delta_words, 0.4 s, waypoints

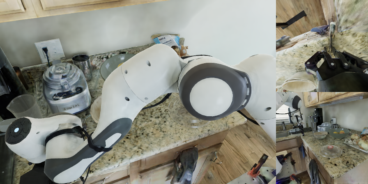R -283 727 331, 2 98 18, -100 3 -1, 31. Camera 741, 0 69 72, 100 0 0

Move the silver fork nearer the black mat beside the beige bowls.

R left 6 down 1 near 1 ccw 1 tipleft 1 close 31
